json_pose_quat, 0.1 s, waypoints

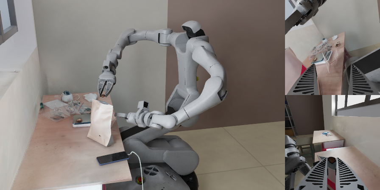R 306 74 264, 41 84 -37, 90 -44 0, 25. L 196 106 118, 22 -92 -32, -89 -5 -46, 103. Base. Camera 664 1619 834, -34 -88 -34, -93 36 0
{"right": {"position": [0.306, 0.074, 0.264], "rotation": [0.297, -0.702, -0.440, -0.475], "gripper": 0.025}, "left": {"position": [0.196, 0.106, 0.118], "rotation": [0.234, 0.491, -0.647, 0.535], "gripper": 0.103}, "base": [0.000, 0.000, 0.000]}

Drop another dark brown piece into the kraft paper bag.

{"right": {"position": [0.315, 0.086, 0.278], "rotation": [0.300, -0.695, -0.436, -0.487], "gripper": 0.020}, "left": {"rotation": [0.230, 0.493, -0.648, 0.533], "gripper": 0.104}}
